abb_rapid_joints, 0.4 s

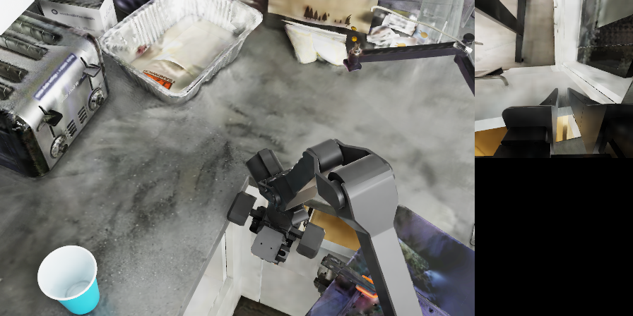R joints -24 139 68 -10 -2 -129, 365 -154 -55, 17 -3 -99, 95 26 15, 15. Camera 69 317 1022, 36 -44 -82, -78 -63 0
MoveAbsJ [-23.9,138.6,68.0,-9.9,-2.2,-128.8], vmax, fine, tool0;
g_MoveTo 15.4;

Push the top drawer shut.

MoveAbsJ [-25.9,140.1,70.5,-8.8,-0.3,-130.7], vmax, fine, tool0;
